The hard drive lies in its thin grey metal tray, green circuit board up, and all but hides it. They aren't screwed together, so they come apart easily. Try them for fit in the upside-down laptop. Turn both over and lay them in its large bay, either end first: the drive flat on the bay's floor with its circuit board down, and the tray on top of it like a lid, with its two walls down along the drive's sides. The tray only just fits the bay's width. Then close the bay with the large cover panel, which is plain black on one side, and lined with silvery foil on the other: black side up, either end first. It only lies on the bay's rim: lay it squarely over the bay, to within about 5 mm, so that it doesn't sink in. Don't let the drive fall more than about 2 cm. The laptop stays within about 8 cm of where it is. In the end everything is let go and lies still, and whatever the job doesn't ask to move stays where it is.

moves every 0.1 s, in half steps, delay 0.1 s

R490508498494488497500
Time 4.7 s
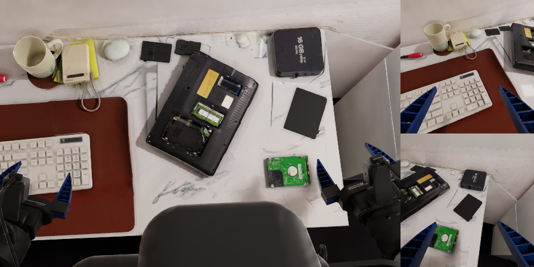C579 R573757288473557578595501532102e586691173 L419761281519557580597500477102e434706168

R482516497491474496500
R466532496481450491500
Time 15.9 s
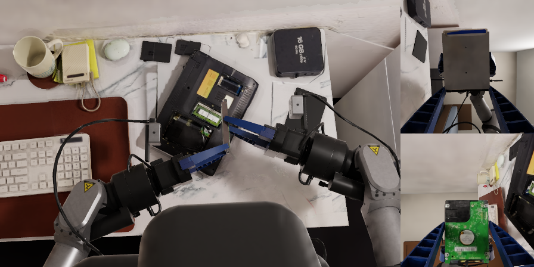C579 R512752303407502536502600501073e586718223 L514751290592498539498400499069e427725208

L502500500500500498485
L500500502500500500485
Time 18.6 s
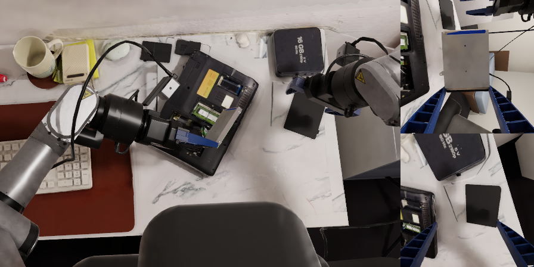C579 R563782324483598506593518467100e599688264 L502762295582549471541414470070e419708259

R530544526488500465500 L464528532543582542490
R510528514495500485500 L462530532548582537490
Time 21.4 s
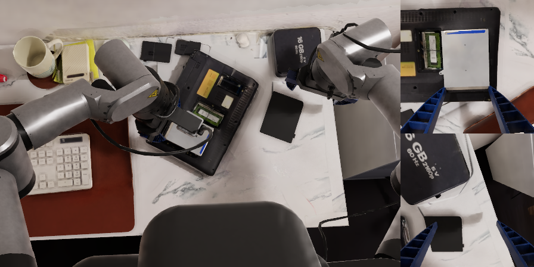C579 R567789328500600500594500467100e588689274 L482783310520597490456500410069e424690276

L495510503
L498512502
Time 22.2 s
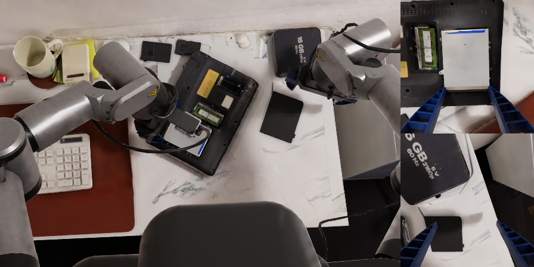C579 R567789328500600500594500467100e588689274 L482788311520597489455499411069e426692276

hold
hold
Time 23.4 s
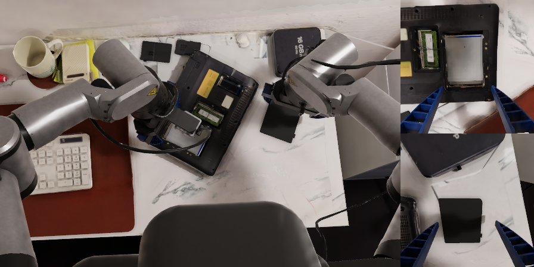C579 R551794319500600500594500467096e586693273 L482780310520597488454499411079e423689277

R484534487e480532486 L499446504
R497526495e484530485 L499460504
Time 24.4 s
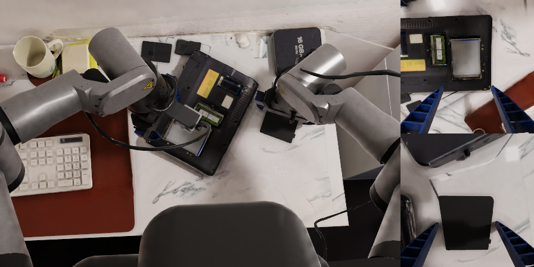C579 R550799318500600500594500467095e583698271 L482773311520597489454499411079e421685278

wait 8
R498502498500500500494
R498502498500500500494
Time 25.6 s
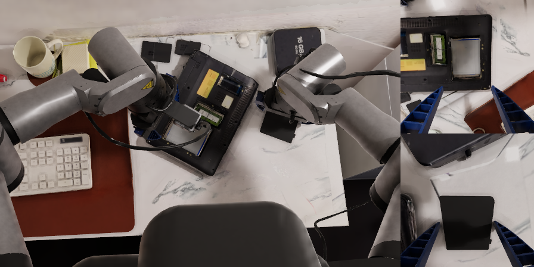C579 R550799318500600500594500467087e583698271 L482773311520597489454499411079e421685278

R501500496500500500488
R500500498500500500488
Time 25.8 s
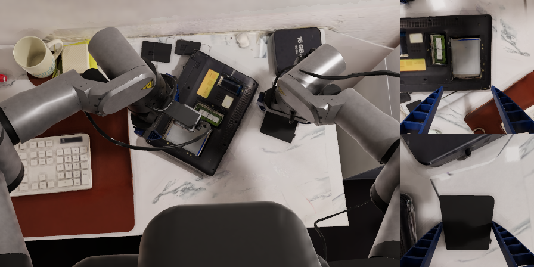C579 R550799318500600500594500467080e583698271 L482773311520597489454499411079e421685278

R502500500500500500488
R502500500500500500494
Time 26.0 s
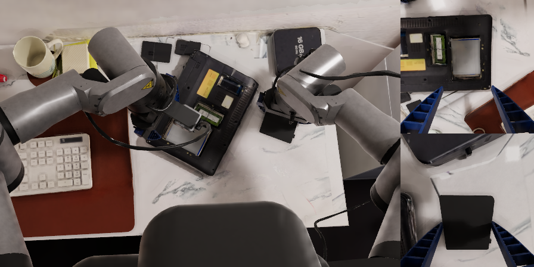C579 R550799318500600500594500467080e583698270 L482773311520597489454499411079e421685278

R502500500500500500494
R500500500500500500494
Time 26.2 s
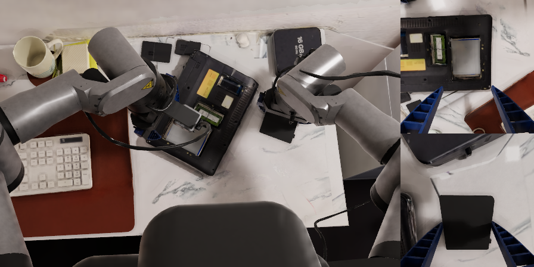C579 R550799318500600500594500467080e583698270 L482773311520597489454499411079e421685278

R500500500500500500504
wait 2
R500490500 L500492500
R500480500 L500484500
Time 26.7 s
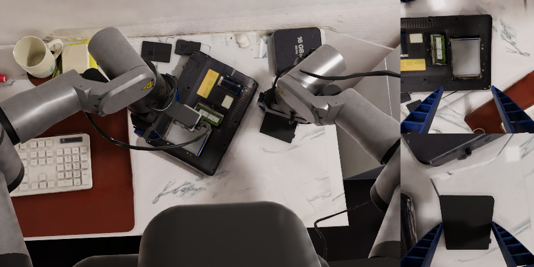C579 R550799318500600500594500467080e583697270 L481773310520597488454499411079e420685278

R494462499500496500500 L481474492497484493500
R486450499500492500500 L462470483494466487500
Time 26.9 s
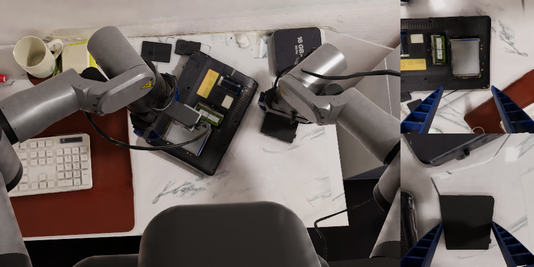C579 R550796317500600500595500468080e585696271 L481770310523597488458499409079e417684276

R452440495502468500500 L426482468494442479500
R421438490504446501500e487490516 L411490453495428471500
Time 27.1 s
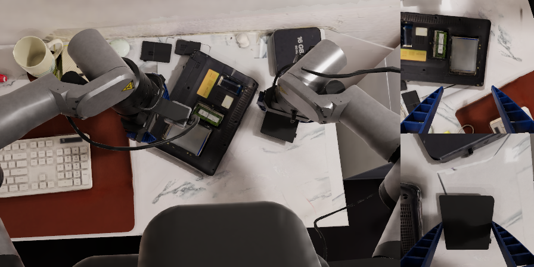C579 R547790316500600500597500476080e585695272 L475767308532594492477500403079e406682269

R384448481506422501500e463496526 L389498441498416467500
R362460475506410501500 L385496438503408464500
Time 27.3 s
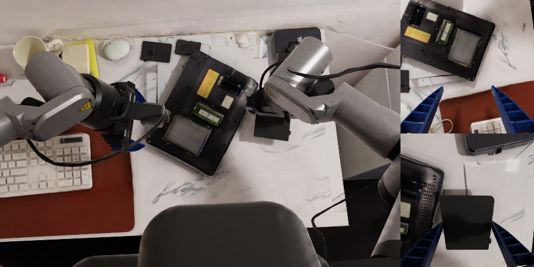C579 R537785315500600502600500503080e582694274 L465766303545589504508500400079e391679256

R347472470506400503500 L382500436508412467500
R345480470506396503500 L387500437511416472500
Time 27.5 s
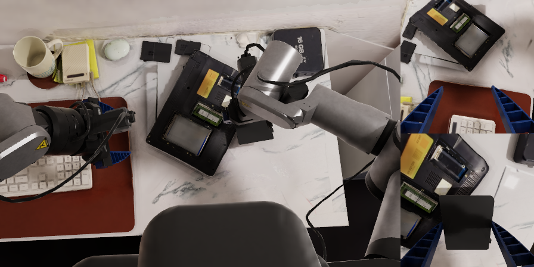C579 R522782311498600503593500538080e575694277 L453765298552582523540501409079e381673240

R355490472506404503500e405478540 L412500445510436477500
R366496476505412505500e404474533 L436502452511452486500
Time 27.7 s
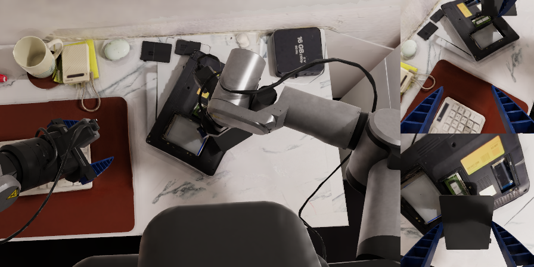C579 R507781308495600503574501568080e566692281 L443765293551576540563500422079e377668227

R405506487504434503500 L466502474505474493500e496512422
R429512489502452500500 L484500485503488496500e500510457
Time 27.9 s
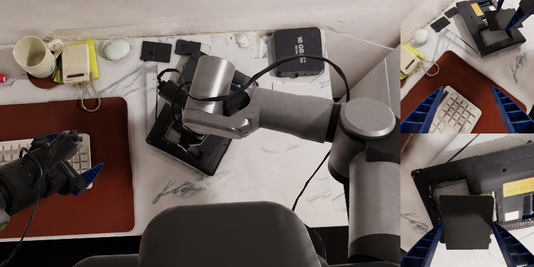C579 R496782306493600503553501585080e558691283 L439765290548574547570500429079e376668220

R465514494502476500500 L494500497
R483512495502494500500
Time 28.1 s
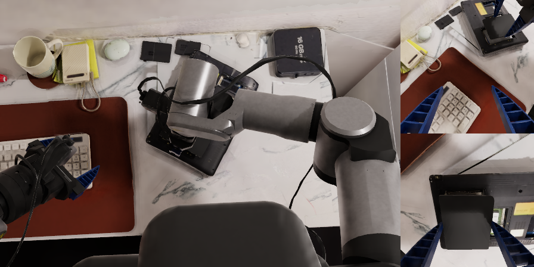C579 R492783305492600503544501590080e554691283 L438765290547574548571500430079e376668217

R500508500e495490507
R496502497e495488507
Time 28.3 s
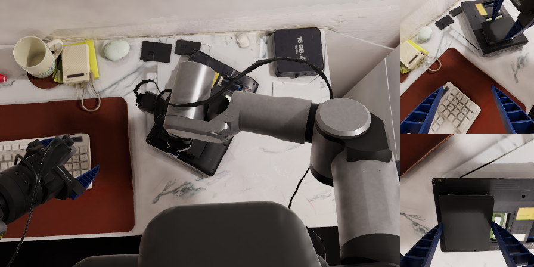C579 R491784305492600503545501589080e553691283 L438765290547574548571500430079e376668217

R499496504
R499498504
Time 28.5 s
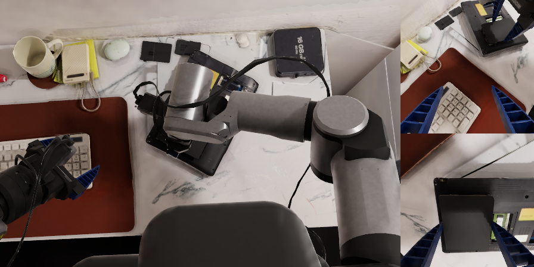C579 R491784305493600503544500590080e553690284 L438765290548574548571500430079e376668217

hold
hold
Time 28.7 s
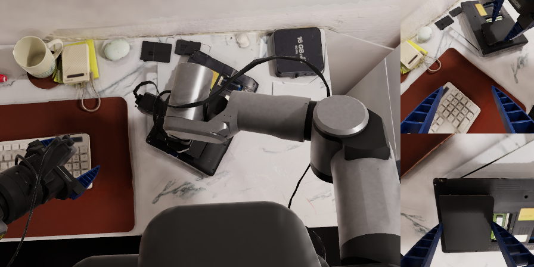C579 R492784305493600503545500590080e553690284 L439765290548574548571500430079e376668217

hold
hold
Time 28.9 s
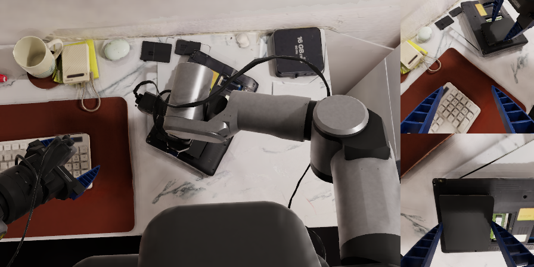C579 R492784306493600504545500590080e553690284 L439765290548574548571500430079e376669217

hold
R500504500
R502510500
R502516498
R502522498
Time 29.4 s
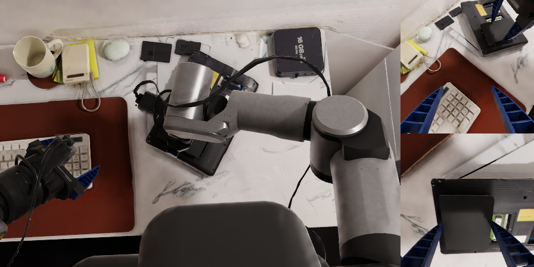C579 R492785306493600504545500590080e552690283 L439765290548574548571500430079e376669217

R500522498
R500518498
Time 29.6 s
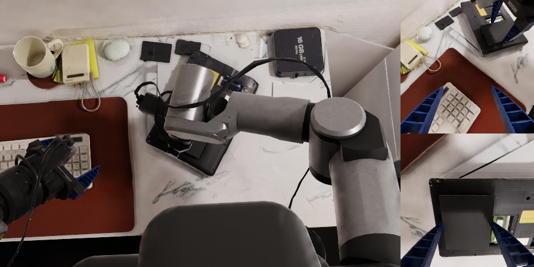C579 R492788306493600504545500590080e552691283 L439765290548574548571500430079e376669217

R500510498e500494502
R500504498e501492504
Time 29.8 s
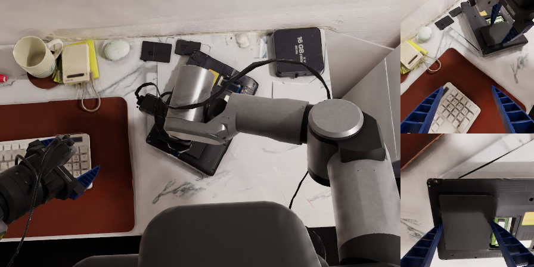C579 R492789305493600503544501590080e551691283 L439765290548574548571500430079e376669217

hold
hold
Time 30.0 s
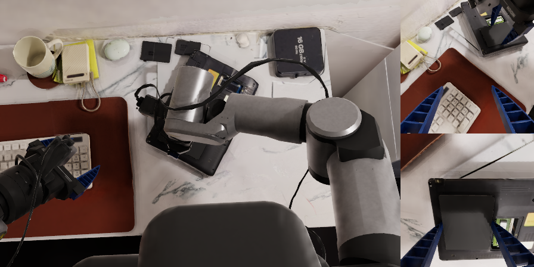C579 R492789305493600503544500590080e551691283 L439765290548574548571500430079e376669217

hold
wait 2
R500500500500502502514
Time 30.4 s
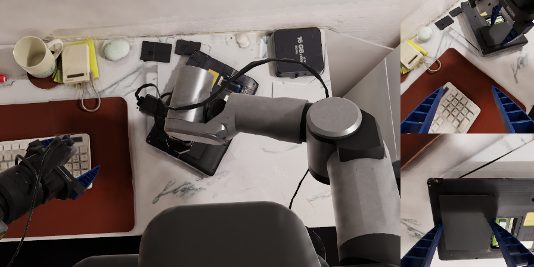C579 R492789306493600503545500590081e551691283 L439765290548574548571500430079e376669217

R500500500500502502513
R502502500500500500509
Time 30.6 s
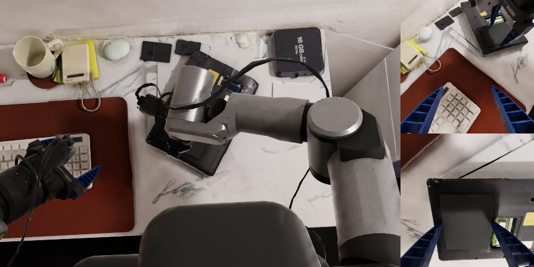C579 R492789306492600503545500589091e552691283 L439765290548574548571500430079e376669217

hold
hold
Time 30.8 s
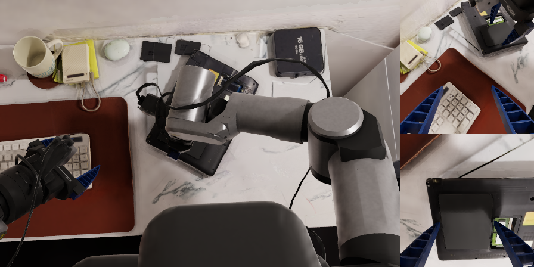C579 R492789306493600503545500589092e552691283 L439765290548574548571500430079e376669217

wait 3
R498490500
R498480500
R502458502
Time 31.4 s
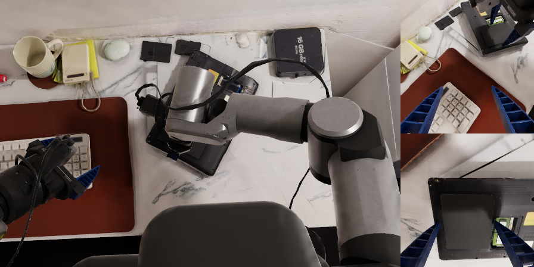C579 R492787305492600503544500590092e552690284 L439765290548574548571500430079e376669217

R503444505
R501436506
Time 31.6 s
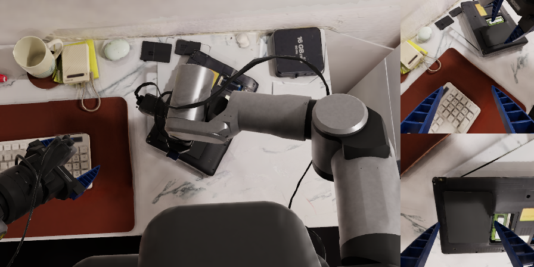C579 R492782305493600503545501590092e554688285 L439765290548574548571500430079e376669217

R499434504
R499440504
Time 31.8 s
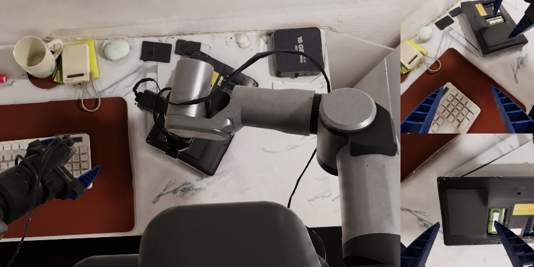C579 R492776305493600503545501590092e555685286 L439765290548574548571500430079e376669217

R499448504e509452520
R501468504e503456517
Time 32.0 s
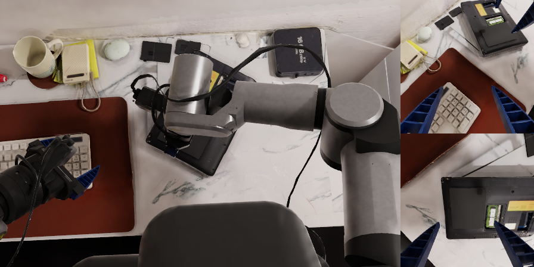C579 R491771304492600502545502589092e556681288 L439765290548574548571500430079e376669217

R504484509
R505496505
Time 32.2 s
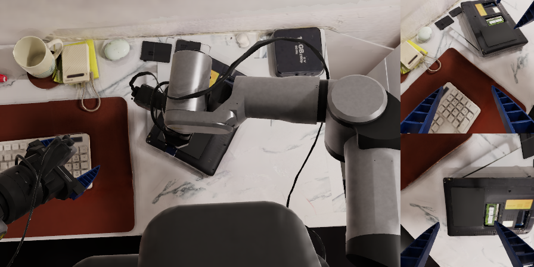C579 R492769305492600503544500590092e556678289 L439765290548574548571500430079e376669217

R502498502
hold
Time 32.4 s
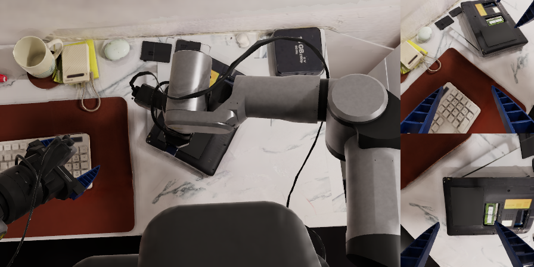C579 R492769305492600503544500590092e556678289 L439765290548574548571500430079e376669217

hold
hold
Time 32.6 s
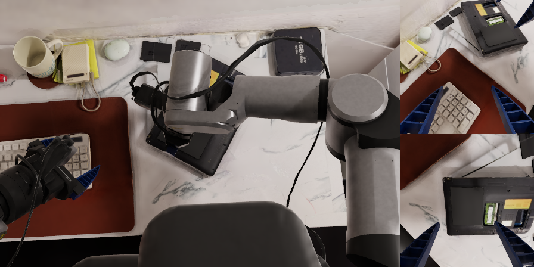C579 R492769305492600503544500590092e556678289 L439765290548574548571500430079e376669217

hold
hold
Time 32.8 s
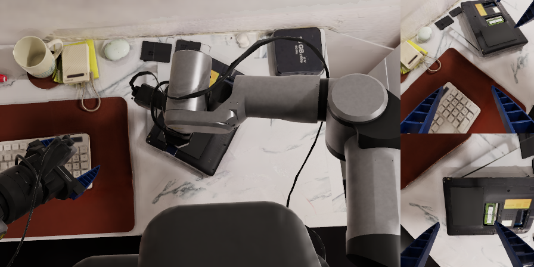C579 R492769305492600503544500590092e556678289 L439765290548574548571500430079e376669217

hold
hold
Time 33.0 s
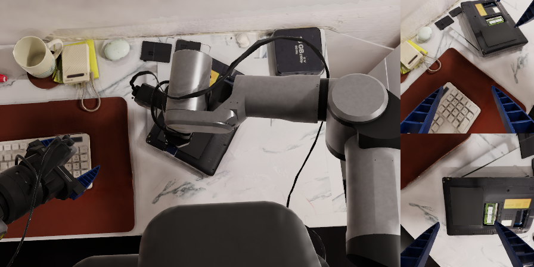C579 R492769305492600503545500589092e556678289 L439765290548574548571500430079e376669217

hold
hold
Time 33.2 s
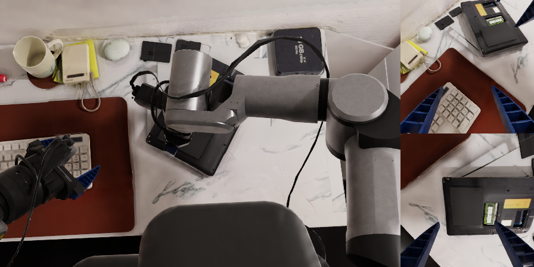C579 R492769305492600503545500589092e556678289 L439765290548574548571500430079e376669217

hold
hold
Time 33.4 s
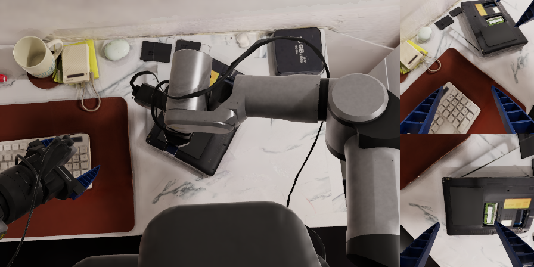C579 R492769305492600503545500589092e556678289 L439765290548574548571500430079e376669217

done
